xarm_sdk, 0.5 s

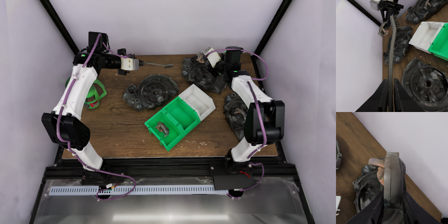R 487 -246 225, 82 31 -49, 54 -70 47, 22. L 408 84 328, 29 -84 -46, -76 10 -65, 6. Camera -141 -13 916, 46 -1 -89, -6 -100 -2
right.set_servo_cartesian([486.7, -245.5, 224.6, 136.2, -47.3, 73.1])
right.set_gripper_position(221)
left.set_servo_cartesian([407.8, 84.4, 328.2, -125.4, -37.4, -137.9])
left.set_gripper_position(59)

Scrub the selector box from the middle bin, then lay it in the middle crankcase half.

right.set_servo_cartesian([511.4, -270.2, 124.4, 177.6, -41.0, 22.6])
right.set_gripper_position(0)
left.set_servo_cartesian([399.3, 98.2, 308.7, -124.8, -26.2, -141.8])
left.set_gripper_position(0)
